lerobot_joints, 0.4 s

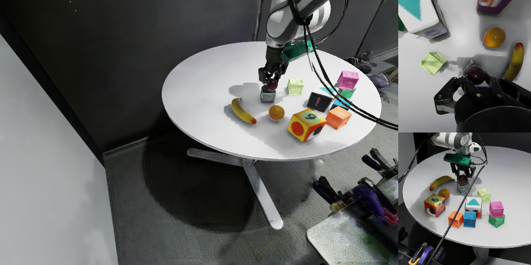R joints -3 41 4 -96 -4 137 -3, 672 2 76, -3 0 -100, -9 100 0, 52. Camera 147 537 533, 66 -24 -71, -42 -90 -8
{"j1.pos": -3.0, "j2.pos": 41.5, "j3.pos": 3.7, "j4.pos": -96.0, "j5.pos": -3.6, "j6.pos": 136.6, "j7.pos": -2.7, "grip.pos": 59}

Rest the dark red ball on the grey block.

{"j1.pos": -3.0, "j2.pos": 41.8, "j3.pos": 3.7, "j4.pos": -96.2, "j5.pos": -3.6, "j6.pos": 138.3, "j7.pos": -2.6, "grip.pos": 14}
